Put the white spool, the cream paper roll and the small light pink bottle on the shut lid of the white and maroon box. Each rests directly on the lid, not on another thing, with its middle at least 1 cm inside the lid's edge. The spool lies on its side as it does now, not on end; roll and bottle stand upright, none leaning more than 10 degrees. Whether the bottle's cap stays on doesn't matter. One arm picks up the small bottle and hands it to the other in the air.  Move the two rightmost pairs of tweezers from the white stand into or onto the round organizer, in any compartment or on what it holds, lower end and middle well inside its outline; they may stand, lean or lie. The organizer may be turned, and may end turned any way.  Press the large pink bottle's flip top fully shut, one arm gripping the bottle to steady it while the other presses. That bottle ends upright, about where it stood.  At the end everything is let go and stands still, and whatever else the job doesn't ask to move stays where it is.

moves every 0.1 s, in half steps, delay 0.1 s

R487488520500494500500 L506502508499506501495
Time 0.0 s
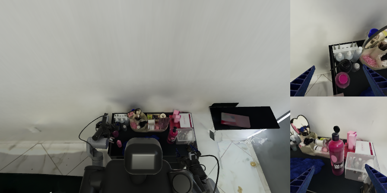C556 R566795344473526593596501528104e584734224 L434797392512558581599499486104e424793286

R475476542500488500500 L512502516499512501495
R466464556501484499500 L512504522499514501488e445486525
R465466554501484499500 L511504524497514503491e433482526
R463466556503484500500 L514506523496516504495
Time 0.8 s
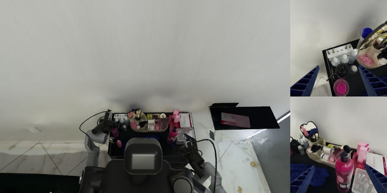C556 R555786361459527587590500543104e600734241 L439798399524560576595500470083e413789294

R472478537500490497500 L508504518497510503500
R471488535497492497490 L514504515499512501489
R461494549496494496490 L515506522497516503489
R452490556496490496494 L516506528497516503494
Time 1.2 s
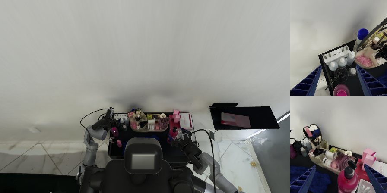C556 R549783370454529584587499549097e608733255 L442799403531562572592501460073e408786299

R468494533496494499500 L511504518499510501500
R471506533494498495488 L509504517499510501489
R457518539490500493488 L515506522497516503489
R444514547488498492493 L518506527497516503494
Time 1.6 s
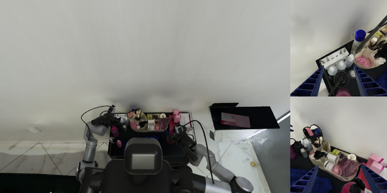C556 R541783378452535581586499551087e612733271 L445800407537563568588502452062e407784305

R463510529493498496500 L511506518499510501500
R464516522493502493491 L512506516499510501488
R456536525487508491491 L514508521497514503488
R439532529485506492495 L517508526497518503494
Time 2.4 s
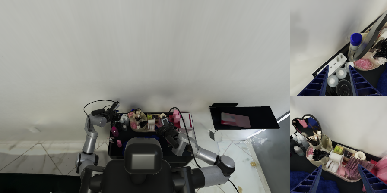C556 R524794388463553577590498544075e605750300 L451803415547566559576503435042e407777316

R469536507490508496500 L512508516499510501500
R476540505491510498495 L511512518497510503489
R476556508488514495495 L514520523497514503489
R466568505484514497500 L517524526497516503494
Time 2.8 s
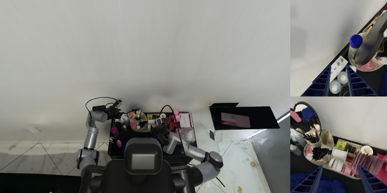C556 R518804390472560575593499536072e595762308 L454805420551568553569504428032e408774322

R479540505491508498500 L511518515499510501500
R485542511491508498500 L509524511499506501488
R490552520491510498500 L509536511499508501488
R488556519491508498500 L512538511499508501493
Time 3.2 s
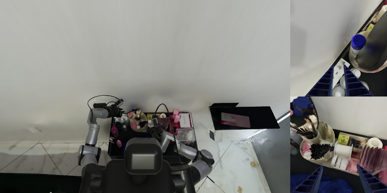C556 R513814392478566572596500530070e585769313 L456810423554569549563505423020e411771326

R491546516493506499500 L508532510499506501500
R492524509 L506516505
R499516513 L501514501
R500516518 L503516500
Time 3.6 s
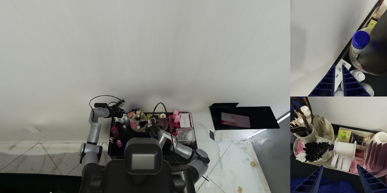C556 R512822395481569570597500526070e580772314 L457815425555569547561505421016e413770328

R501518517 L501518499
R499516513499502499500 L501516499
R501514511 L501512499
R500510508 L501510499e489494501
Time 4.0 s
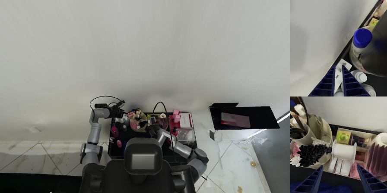C556 R512825398482569570597500525070e578773315 L457817425555569547561505421016e413770328

R500508508 L501510499e486494501
R499508507 L496512499
R499508507 L499508499
R497508506 L499506499
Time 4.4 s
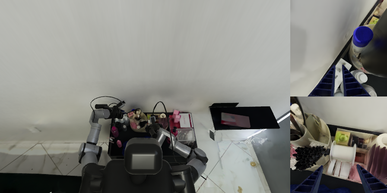C556 R512826400482569570597500525070e578773316 L457819425555569546560505421016e412770328

R499506504 L500506500
L500504500
hold
hold
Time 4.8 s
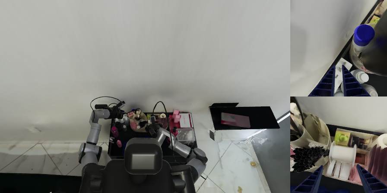C556 R512827400482569570597500525070e577773316 L457820425555569547561505421016e412770328

hold
R501514514 L503518500
R503526532500496500500 L503536500
R506530532 L501540499
R507526528 L500534497
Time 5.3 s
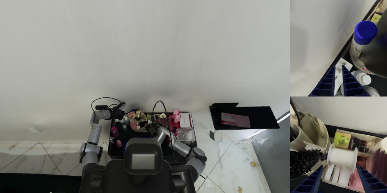C556 R513830404481569570596500527070e576773317 L457824425555569547560506420016e413770328

R503524521 L499530499
R504520522 L499528499
R502512513500502500494 L499516499500500500494e490494502
R502504504500502500494 L500502500500500500494e486490504
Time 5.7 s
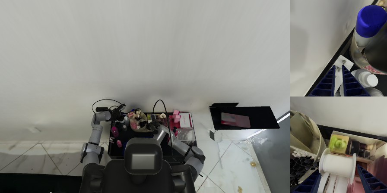C556 R513835409481569570596500527069e574773318 L458830425556569546560505420015e415771328

R500500500500500500488 L494500500499500501493
R501500499499500499488 L500498500500500500494
R501500499499500499488 L497500500500500500495
R500498500500500500488 L497500500500500500495
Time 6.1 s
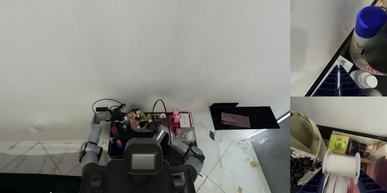C556 R513835409481569569596500527055e574773319 L458830425556569546560505420007e413770328

R506478497500500500488 L497474500500500500495
R512458495500500500494 L500448500500500500504
R518434495501500501494 L500424503e468478503
R519422493501500501494 L501412501e466474505
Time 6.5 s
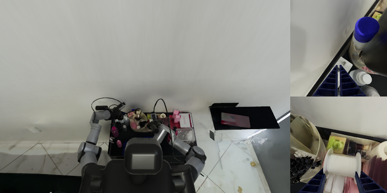C556 R515830408481570569596500526054e576771319 L457823425555569546561504421007e411768329

R521416495501500501504 L503408503
R518418495 L504410501
R511450499 L500446503
R501482501 L502480504
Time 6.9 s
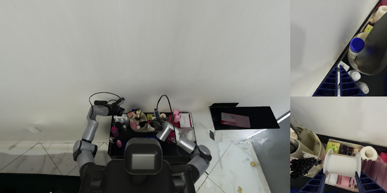C556 R519815407481570569597500526054e582766319 L457806425555569546560504420007e405764330

hold
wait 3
R526490504499502499500 L499494486499498501500
R550480510 L497488473496496504500
R567472518500506497500 L494486468497496506500
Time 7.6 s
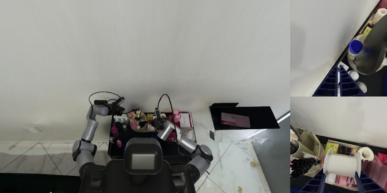C556 R523813407481570569597500526054e584764319 L457804423554570546561504421007e404763329

R566474516500506497500 L497486465497498506500
R566474516499504499500 L497486462496498507500
R542484511 L497490476
R546486512500504500500 L504492474499498501500
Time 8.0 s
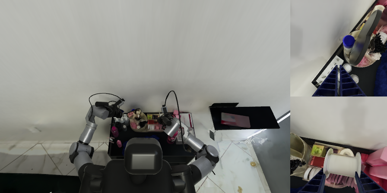C556 R535808410484571569597499523054e591759317 L456801416551573546563505423007e400764326

R557486511500504500500 L509494463496494502500
R576480517501508499500 L512488457494496503500
R546488509 L509492473
R549490512 L514498478499498501500
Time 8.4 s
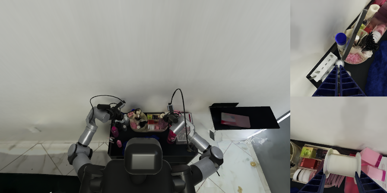C556 R546805412487571569598499521054e596754315 L458799410548575545565503424007e399765324

R559490513 L524504473496494502500
R579488517501506499500 L535504467494496500500
R549492512 L524502479
R549496509501504501500 L524510489499498499500
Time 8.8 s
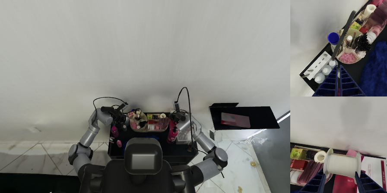C556 R558803414488571569598498519054e600750312 L463799405547577544568501427007e400766324

R562498512 L531520490496496499500
R580500516500506500500 L540524485496498499500
R550500510 L525514493
R547506510 L520516499
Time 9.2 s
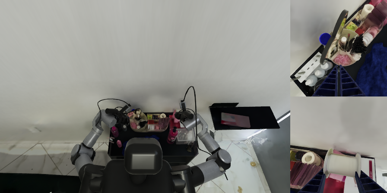C556 R569803417488571570598499518054e602748309 L469803403546578543570498428007e403768324

R560514514501504501500 L520526505499498499500
R580516516501506501500 L523534504
R549510509 L513522504
R541524508501504501500 L509518505
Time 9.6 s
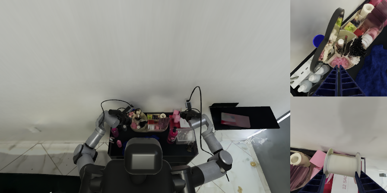C556 R580805419489570570599499516054e603747308 L473808403546577543570497429007e406770324

R542544511 L509522508
R551560509499506501500 L510526507
R531536504 L504516504
R513536501 L504518504
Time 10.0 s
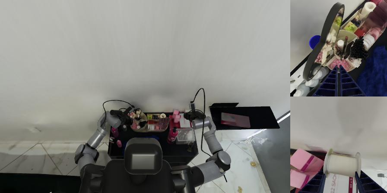C556 R589813421490570571599500514054e602750308 L474811405547577543570497429007e408771324

R504540504 L506522508e517512496
R504546498 L507524507e517512496
R506532500 L503516506
R503526500 L502514504
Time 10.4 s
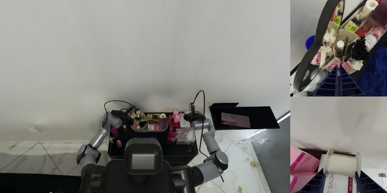C556 R590820421490569571599500514054e600754309 L476815406547577543570497429007e410773324

R500524500 L504514504
R500522500 L504514501
R501518499 L503512503
R500514500 L503510503
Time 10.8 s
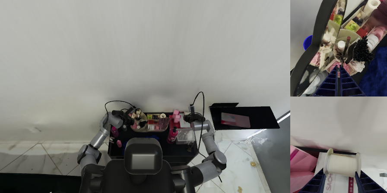C556 R590824421490570571599500514054e598756309 L476817407547577543570497429007e411773324

R500514500 L501508501
R500512500 L501506501
R500510500 L501506501
R500510500 L503508503
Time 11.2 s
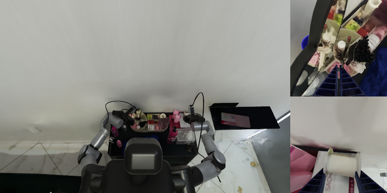C556 R590827421490570571599500514054e598757309 L477819407546577543570497429007e412774324

R500508500 L501506501
R499504501
R499502501
hold
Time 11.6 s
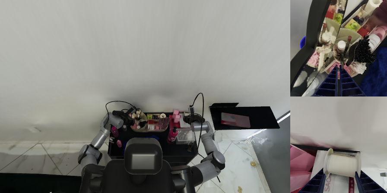C556 R590828421490570571599500514054e597757310 L477820407546578543570497429007e412774324

hold
R497500500500500500516 L500500500500500500514
R499500499500500500516 L500498500500500500510
R499500499500500500511 L500498500500500500505
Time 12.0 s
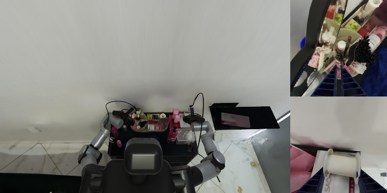C556 R590828421490570571599500514062e597757309 L477820407546577543570497429014e412774324

R501500499
R503484481 L493486493
R507468466 L485476487
R505454456 L481466483
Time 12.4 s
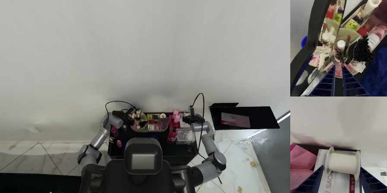C556 R590826419490570571599500513068e599756307 L476818407546578543570498429016e411773324

R500448452 L478462480
R483444463499502499500 L474462484
R466442475497504500500 L471466487
R458446484497502503500 L471472490501500499500
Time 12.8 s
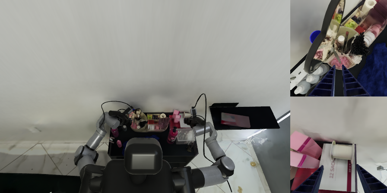C556 R589815411492571570599501511068e605750300 L471811403546578543570498429016e406772322

R453460495497504500500 L465476500504504496500
R441470506496506499500 L457478509503506494500
R431472511494504500500 L454480515501504496500
R433480515494506500500 L462488525503504494500
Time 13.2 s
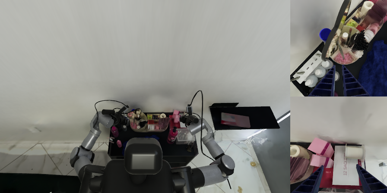C556 R579808410494573568600501507068e604749303 L464806403550576542567497426016e401770321

R430486518496506499500 L466492534503506494500
R430490518496506499500 L468494536503504494500
R433494520496506499500 L481498542503504494500
R429498522494506500500 L493506547503504494500
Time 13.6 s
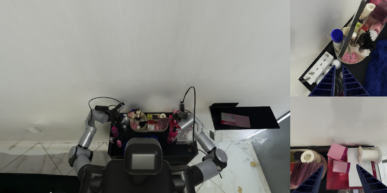C556 R565805413498576565600501502068e597753313 L458805409555573541563497422016e400767322

R435502522494506500500 L499506545503504494500
R436506523496506499500 L508514542503504494500
R437514522496508499500 L515522543501504493500
R439516520494508500500 L517524537500504494500
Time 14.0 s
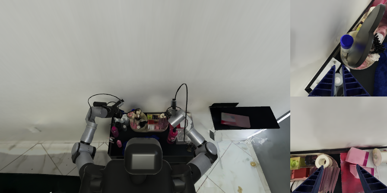C556 R551806418501578563600501497068e587756324 L458807418559570541559497420016e404765328

R450528520494506500494 L513528528
R461534519496504499494 L511530518500500497500
R470536513496504499500 L509528511
R476526511 L508522510
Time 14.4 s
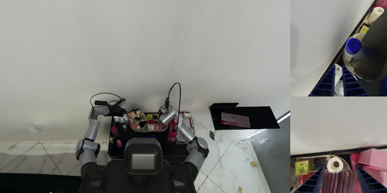C556 R541812421504580560600500493064e576759330 L461813424561568540558496419016e410764332

R489524506497502500500 L506518505
R497524503 L503516500
R501520501 L501514499
R501518499 L501514499
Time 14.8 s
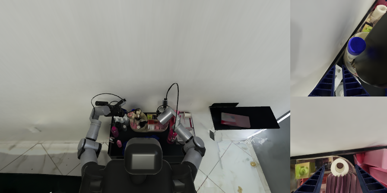C556 R538817423504581559600500492063e572760332 L462816425561568540558496419016e412764333

R501518499 L501512499
R501514499 L501510499
R501512499 L501508499
R501512499 L501508499
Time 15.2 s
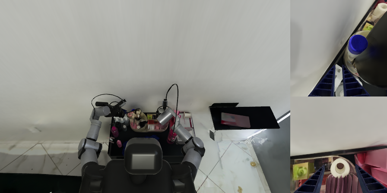C556 R538820423504581559600500492063e572761331 L462818425561568540558496419016e412764333

R501514499 L501510499
R501512499 L501508499
R501508499 L501504499
hold
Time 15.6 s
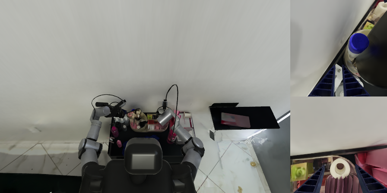C556 R538821423504581559600500492063e572762331 L462819425561568540558496419016e413765333

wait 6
R500508500500496500500 L500514497
R499518499497490500500 L499528499
R500524497494486500500 L497532497
R504522498496488499500 L499526499
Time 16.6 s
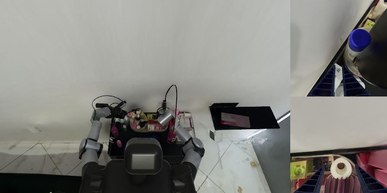C556 R537824423501582558600500498063e572763330 L462823424561568540558496419016e414765332

R504524498499494499500 L500520500
R501528499 L499520501
R501528499 L499518501
R501526499 L500514503
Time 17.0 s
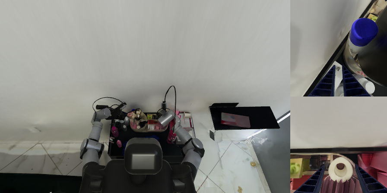C556 R538829423499582557600500502063e571764330 L461828424561569540558496419016e415766333

R501514499500500500494 L500506503501502499494e499490507
R500504500500500500494 L500498503501502499494e495490506
R501498501500500500488 L493498502499500501493
R501498501500500500488 L499496501499500501494
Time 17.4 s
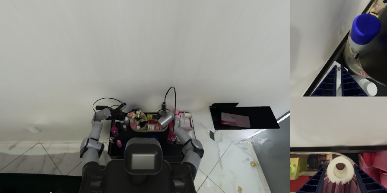C556 R538832422499582557600500502056e571765329 L462830424562568540557495418009e416765334

R499496501500500500488 L499496501500500500495
R499496501500500500488 L499498501500500500495
R499494507500500500488 L499480501500500500495
R501494511500500500488 L499464501500500500504
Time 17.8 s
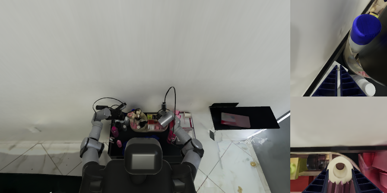C556 R538832422499582557600500502044e571764330 L462829424562568539557495418007e415764334

R500476508501500501494 L500446503
R500458503501500501494 L501440499
R499436501501500501494 L500434500
R496424502501500501504 L501434499
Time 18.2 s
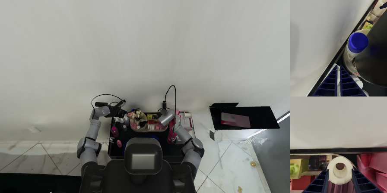C556 R538827423499583556600500502044e572762331 L461818424562568539558495418008e411763333

R497418503 L500434500
R499420501 L503432503
R500440503 L500458503
R499460504 L500484503
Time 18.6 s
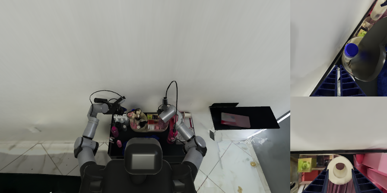C556 R538812423499583556600500502044e574758332 L462806424562568539557495418008e408760334

R500476500
R499478501
R499482501
R500484503
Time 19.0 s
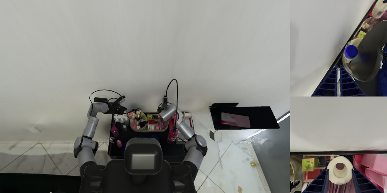C556 R538808422499583556600500502044e575756333 L462805424562568539557495418008e407759334

R501484501
R501484501
R499484501
R499486501
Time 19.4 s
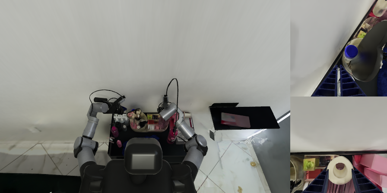C556 R538806422499583556600500502044e575755334 L462805424562568539557495418008e407759334

R500490503
R501494501
R501496501
R501496501
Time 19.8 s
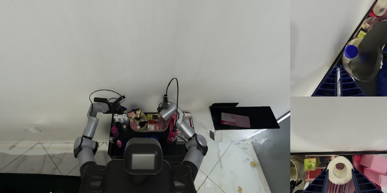C556 R538804423499582557600500502044e576755333 L462805424562568539557495418008e407759333

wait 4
R518482489 L492478488500496503500
R537466480499498501500 L487456475499494507500
R565454470 L492440455498494509500
R582448463499498501500 L497438438493492507500
R581460470 L514472437493494502500
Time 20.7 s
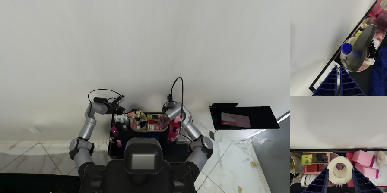C556 R548796418497583556600501503044e583752330 L459796417556572540563495422008e401759330

R570476479 L530502446493496499500
R566488481 L534520444491496498500
R543492488 L525512463
R546498491499498499500 L528530474496498499500
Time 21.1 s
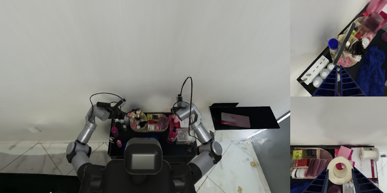C556 R562791413497583556600501504044e593748323 L463795407555574539566491425008e398762326

R559504488 L539544478494496497500
R579504487 L549554469491498495500
R549506490 L532534480496498496500
R546512493 L521532495e519522493
